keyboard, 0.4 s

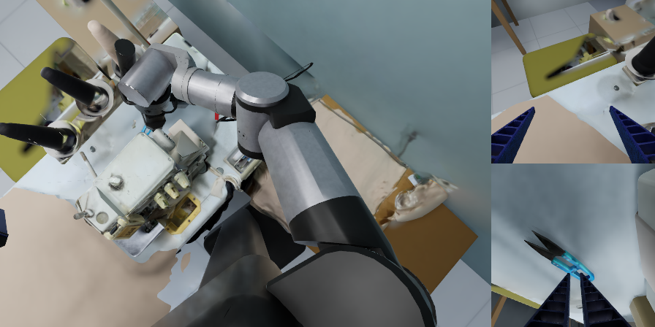R -292 701 164, -32 94 -11, 35 1 -94, 16. L -585 497 -108, -32 60 73, 93 3 38, 103. Camera 727, 2 100 4, 100 -2 0

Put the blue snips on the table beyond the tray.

R> z38
